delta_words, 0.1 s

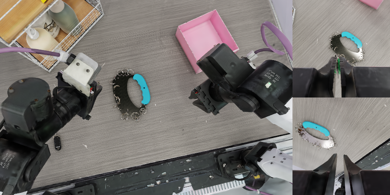R 134 584 105, -10 98 19, 59 21 -78, 16. L -124 516 123, 47 55 69, 83 -1 -56, 4. Camera 764, 0 98 18, 100 0 0

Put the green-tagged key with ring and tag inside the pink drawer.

R right 39 down 1 away 3 tipaway 2 ccw 1 tipright 3 open 1 L right 37 up 13 away 27 tipaway 4 tipright 2 close 4
